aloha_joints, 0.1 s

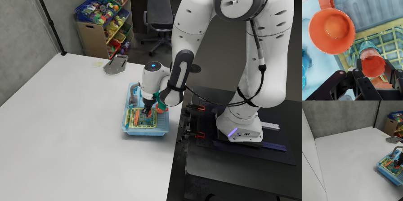R joints -4 22 1 -149 -14 175 19, 445 -10 131, 8 -2 -100, 16 99 0, 40. Camera 300 543 908, 14 -63 -76, -98 -22 0
[-0.072, 0.390, 0.011, -2.598, -0.236, 3.058, 0.335, 0.46]

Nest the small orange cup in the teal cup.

[-0.064, 0.416, 0.001, -2.593, -0.240, 3.084, 0.338, 0.01]
